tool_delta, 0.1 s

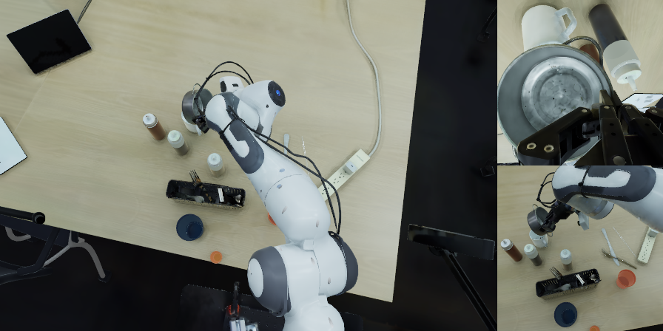R -164 1078 437, -69 72 9, -38 -25 -89, 5. Camera 1284, 0 97 26, 100 0 0

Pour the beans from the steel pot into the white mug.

R522503495513528504495
